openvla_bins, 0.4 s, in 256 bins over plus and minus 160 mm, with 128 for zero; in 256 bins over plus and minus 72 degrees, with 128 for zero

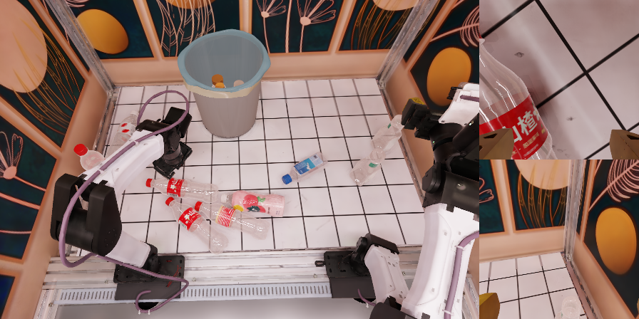R 441 -122 599, 27 -75 61, 96 18 -20, 82. L -204 14 855, -13 29 95, 55 -77 31, 58. Camera 855, -2 -49 -87

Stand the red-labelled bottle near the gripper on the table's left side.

128 128 128 128 128 128 214 98 141 135 127 113 110 151
